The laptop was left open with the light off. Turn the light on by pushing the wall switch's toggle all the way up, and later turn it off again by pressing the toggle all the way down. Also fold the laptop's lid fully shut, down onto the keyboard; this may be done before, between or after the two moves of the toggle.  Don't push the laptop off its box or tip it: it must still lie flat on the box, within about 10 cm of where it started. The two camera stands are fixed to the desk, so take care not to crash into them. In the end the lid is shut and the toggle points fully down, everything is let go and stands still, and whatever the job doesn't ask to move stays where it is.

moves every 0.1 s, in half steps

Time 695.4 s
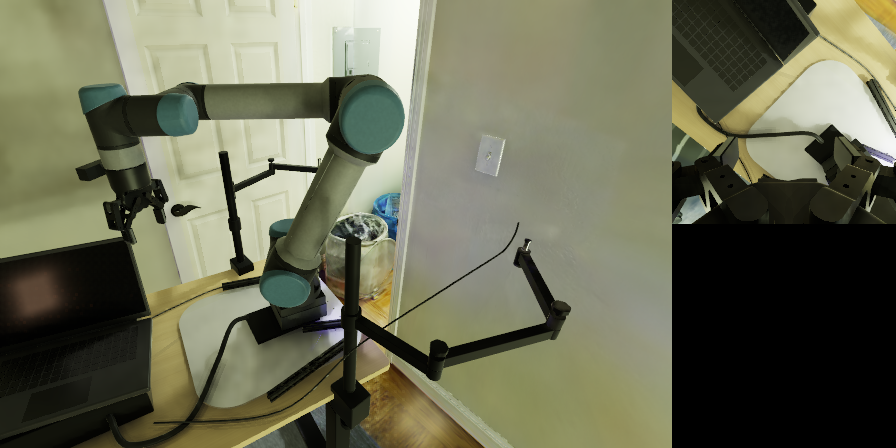C530 R399601415502600499527501596085

R480498502500508500460
R459498502500516500460
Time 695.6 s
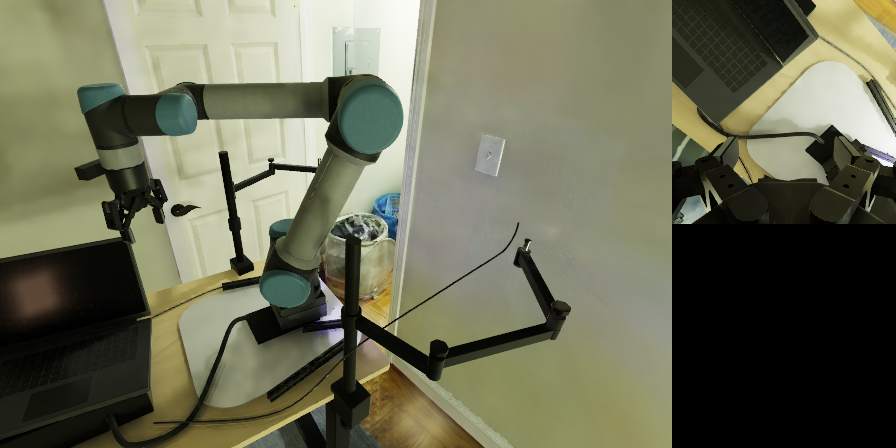C530 R397601415502600499529501596077

R428498506500528500460
R412498507500534500460
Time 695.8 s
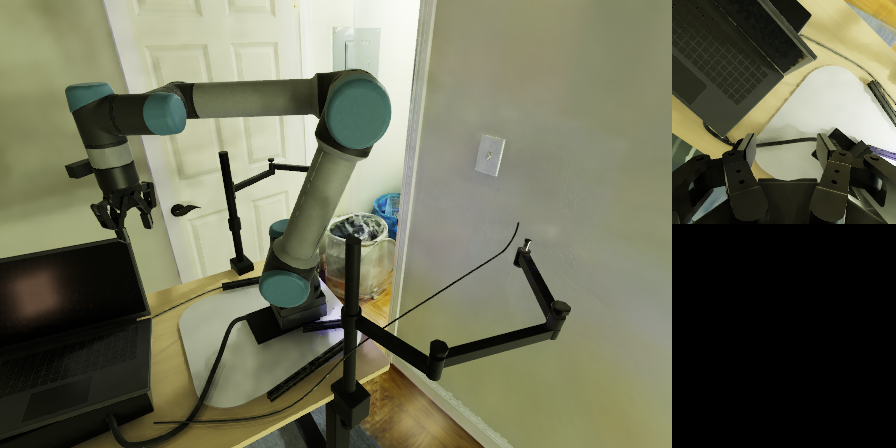C530 R390601415502600499537501593050

R383498509502546499460
R369498510502552499460
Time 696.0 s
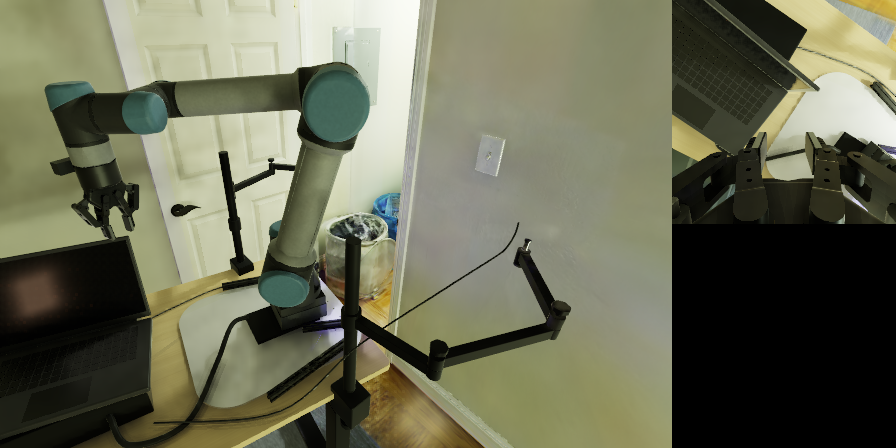C530 R379600416502600499550500586028

R354500510503558501464
R352500511501558502479
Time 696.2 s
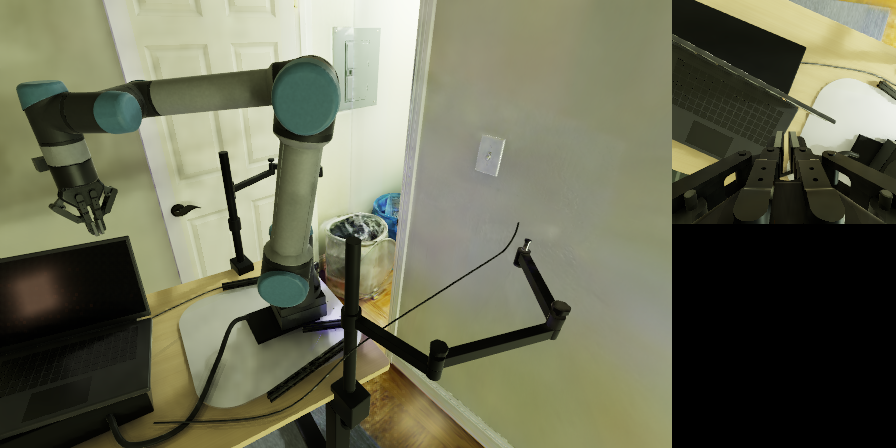C530 R366600417501600499565500576003

R359500511501556502494
R366502513500554500500
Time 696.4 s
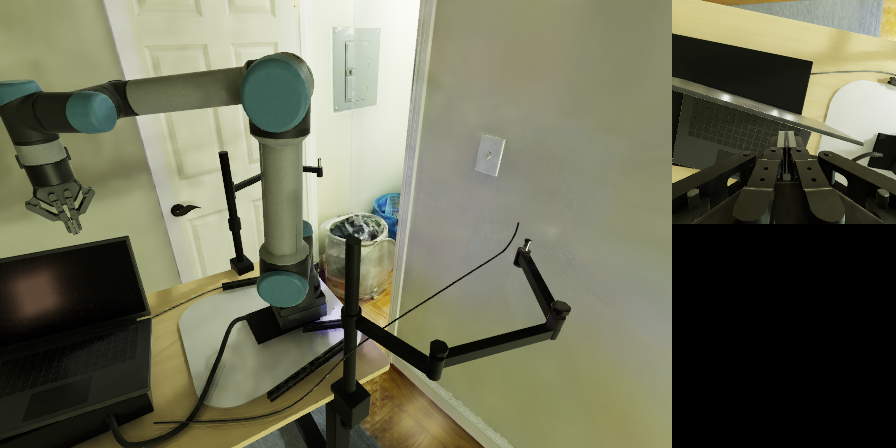C530 R353600418500600499578500563001

R388502510502546499500
R402504510502538499500
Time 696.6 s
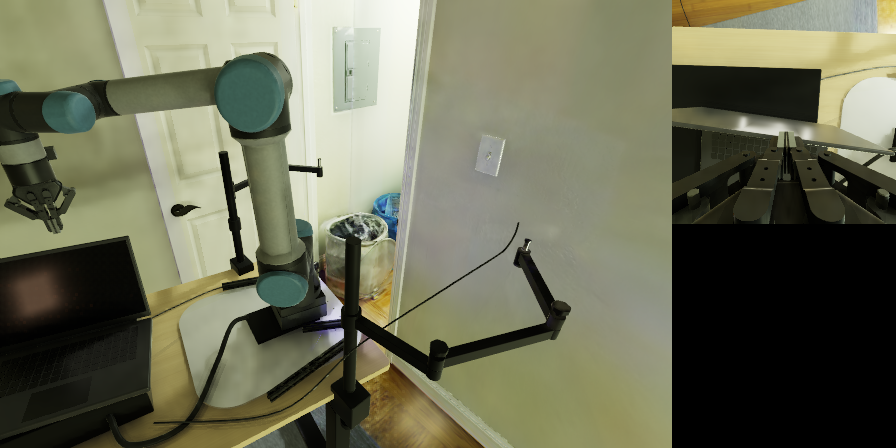C530 R345600418500600500584500554001

R433504506502526499499
R449504505500520500499
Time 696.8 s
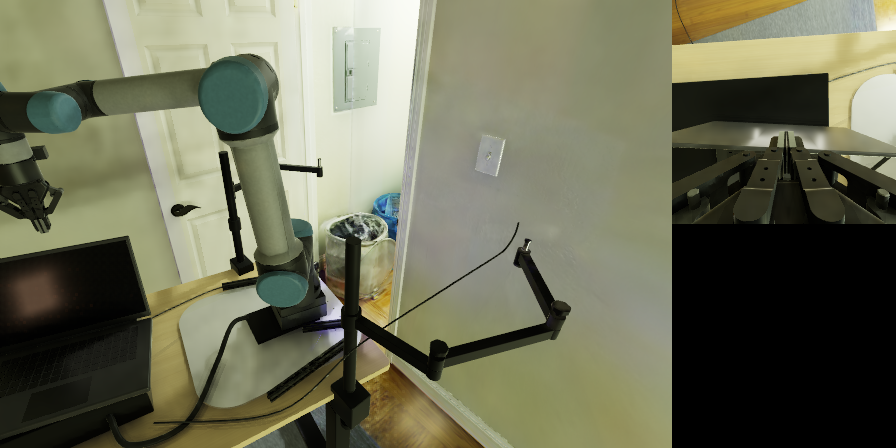C530 R336600419499600500590500544001

R476504503499510498499
R490504503
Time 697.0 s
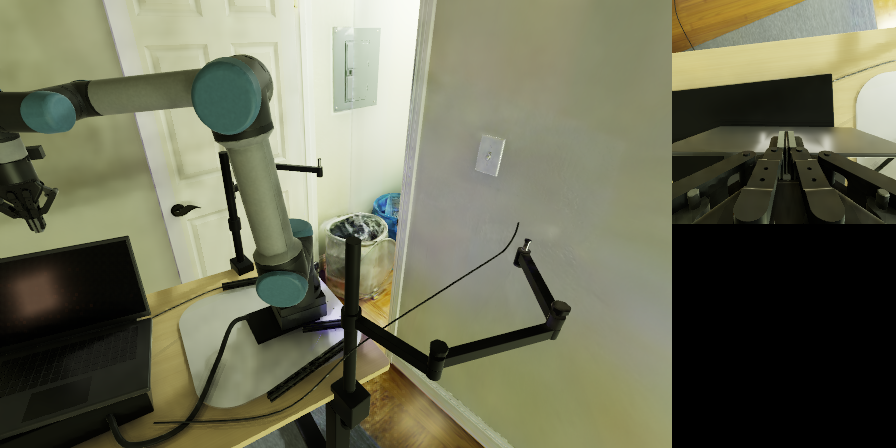C530 R334600419500600500591500542001

R503504501
hold
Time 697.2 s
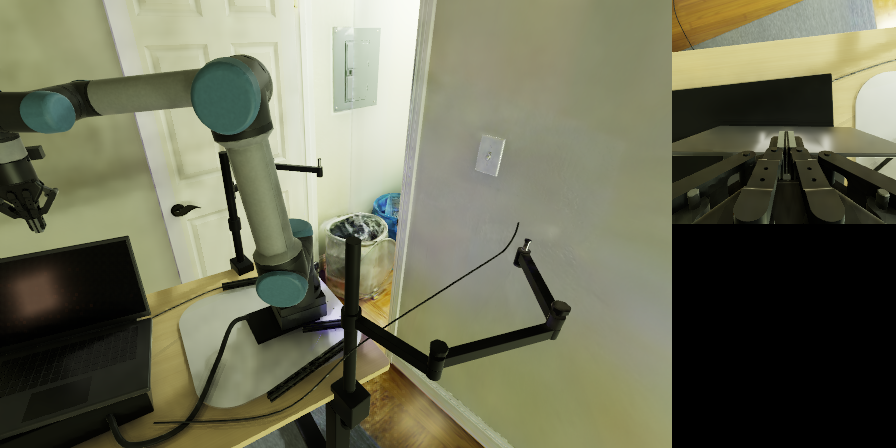C530 R334600419500600500591500542001

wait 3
R502520499
R501538497
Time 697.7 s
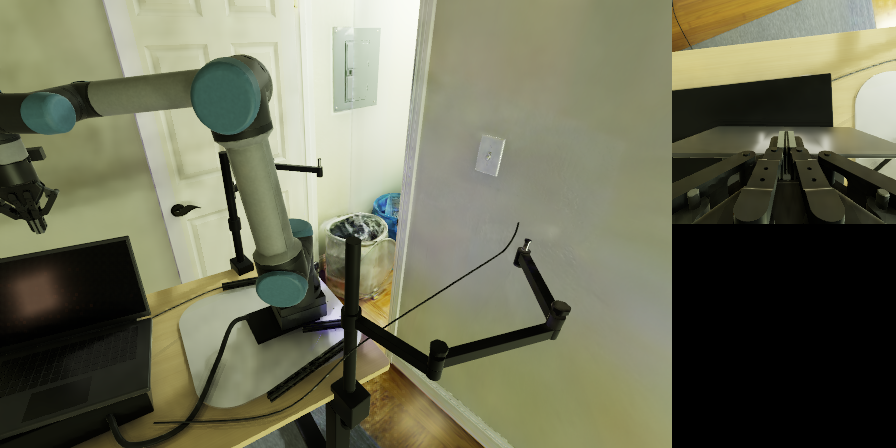C530 R334602419500600500591500542001

R501564496
R501576496
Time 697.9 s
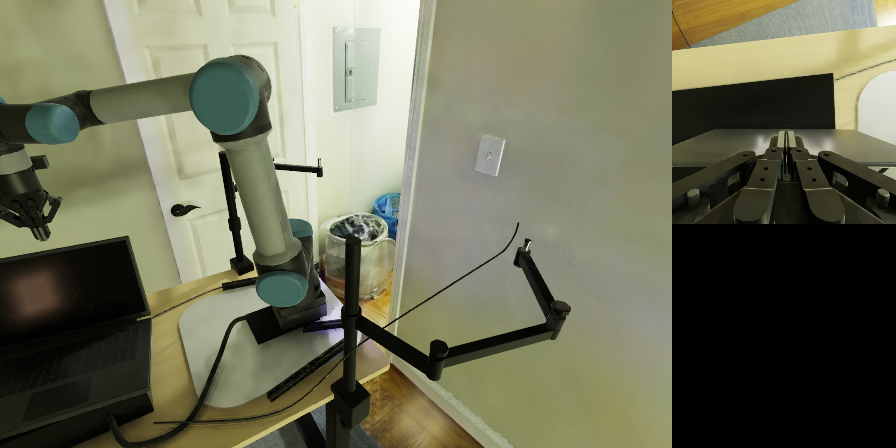C530 R334607419500600500591500541001

R509572481
R514560466
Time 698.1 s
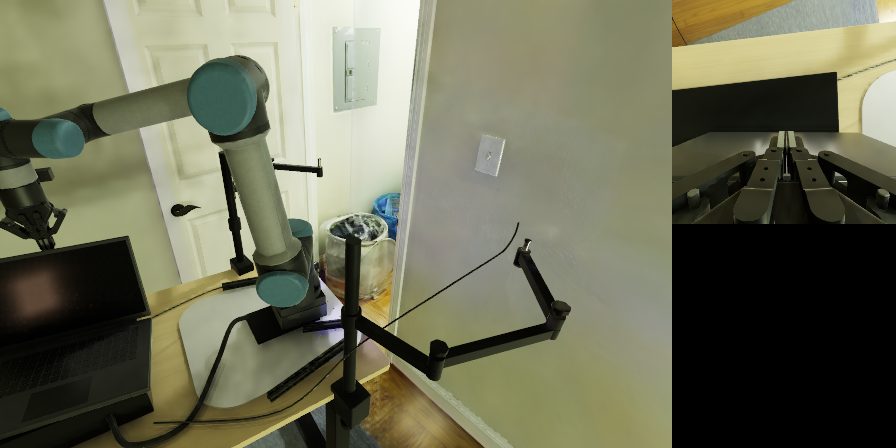C530 R335614418500600500591500541001

R523530447
R528512441
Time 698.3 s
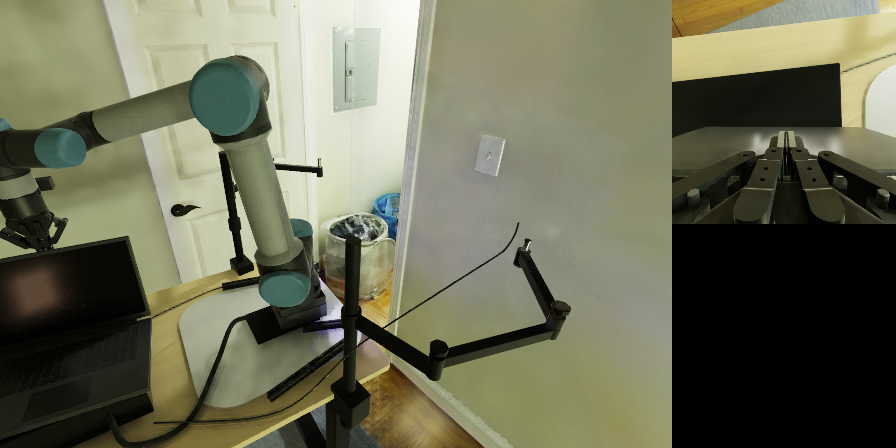C530 R337617413500600500591500541001

R530496434
R531496432
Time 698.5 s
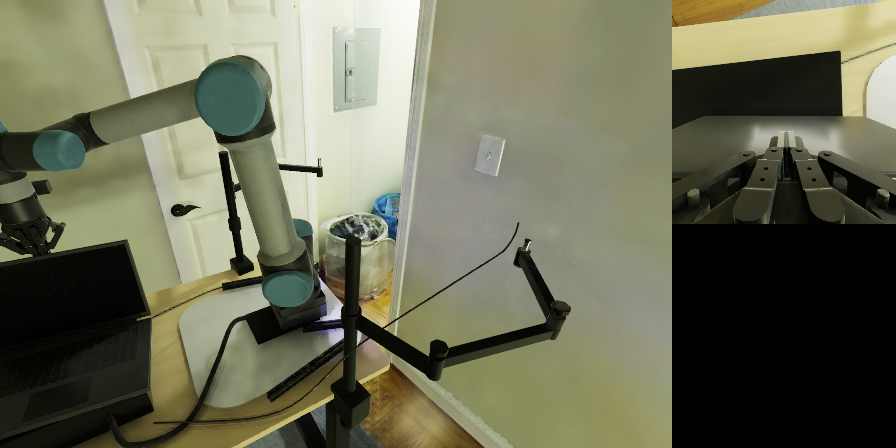C530 R340616407501600500591500541001

R536500422
R542504413
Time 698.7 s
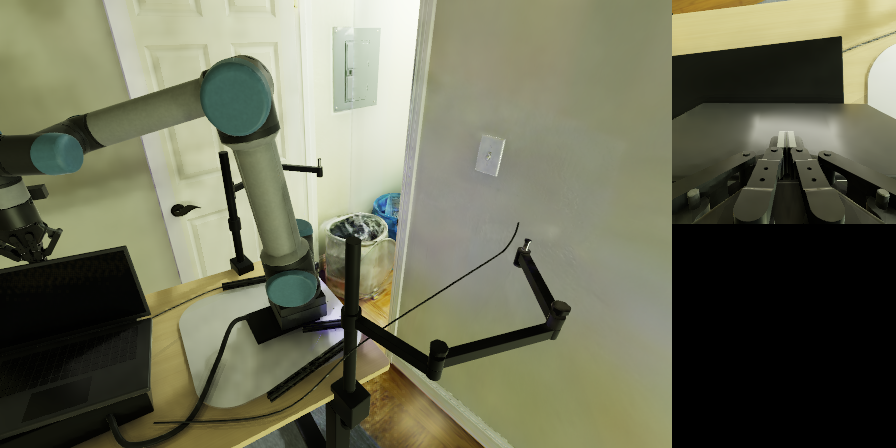C530 R343617400501600500591499541001

R545516404
R546524400
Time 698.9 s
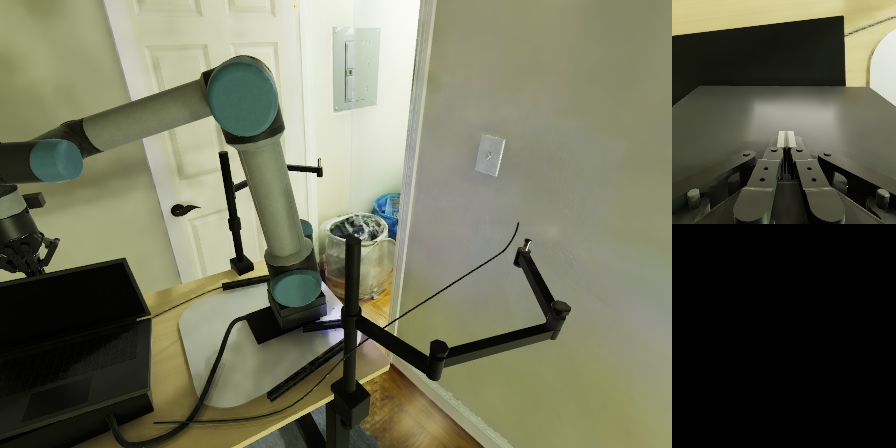C530 R346618392501600500591499541001

R546540400
R545550402
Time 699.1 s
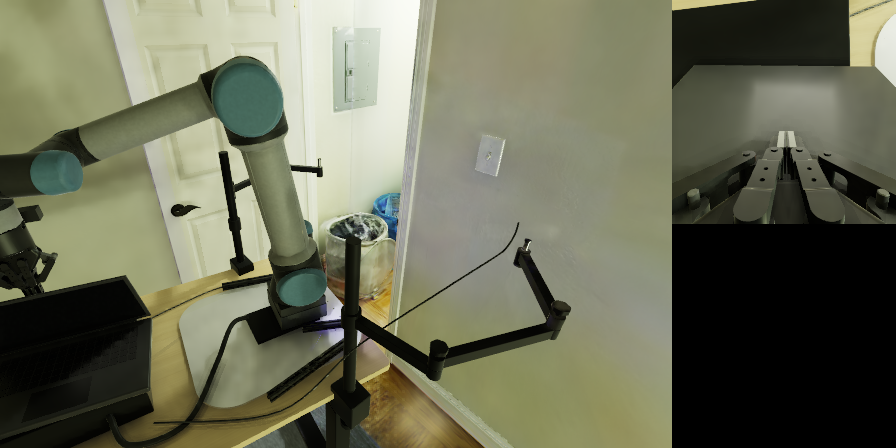C530 R350622383500600500591500541001

R543566409
R540574414
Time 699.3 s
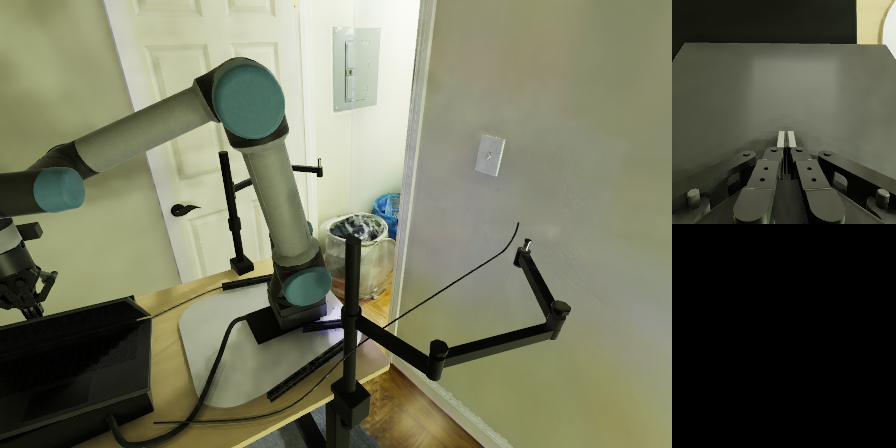C530 R354628375500600500591500541001

R537586425
R533590431
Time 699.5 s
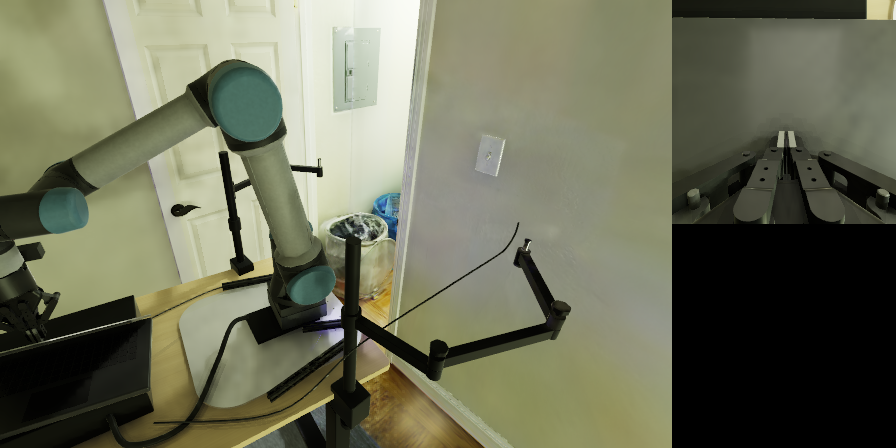C530 R357635368500600500591500541001

R528598443
R524602450
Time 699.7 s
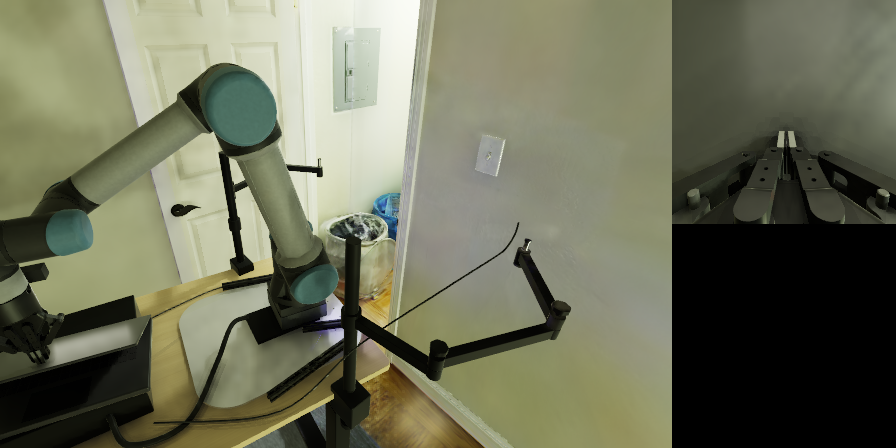C530 R359644363500600500591500541001

R516594465
R513582475
